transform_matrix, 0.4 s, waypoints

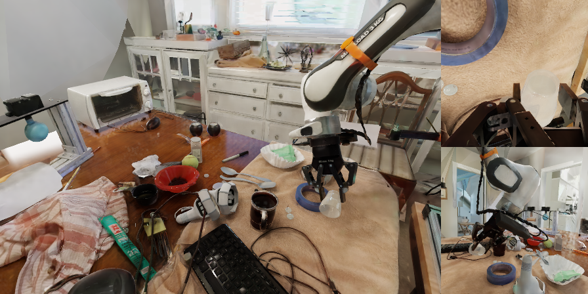R 348 -6 96, -38 41 -83, -89 8 44, 44. Camera 362 531 528, 46 -72 -51, -85 -53 -1
matrix: -0.243 -0.892 -0.380 0.348 -0.911 0.075 0.406 -0.006 -0.333 0.445 -0.831 0.096; gripper: 0.044

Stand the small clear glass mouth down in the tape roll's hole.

matrix: -0.538 -0.558 -0.632 0.380 -0.771 0.629 0.101 -0.045 0.341 0.541 -0.769 0.113; gripper: 0.004
